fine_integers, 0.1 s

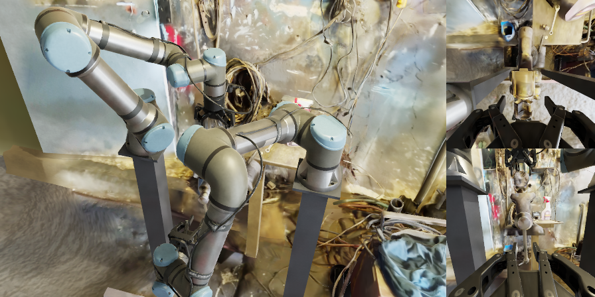R -161 76 14, 100 -4 0, -4 -100 -1, 40. L 60 70 276, 0 -1 -100, -2 -100 1, 87. Camera -1098 -297 1243, 73 21 -66, 28 -96 0
-16067,7591,1423,22045,-552,22002,3996,6035,6988,27560,31358,-240,60,8727

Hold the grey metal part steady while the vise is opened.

-14284,7374,1505,22043,-547,22020,3436,5760,7047,24497,31613,-335,20,8728
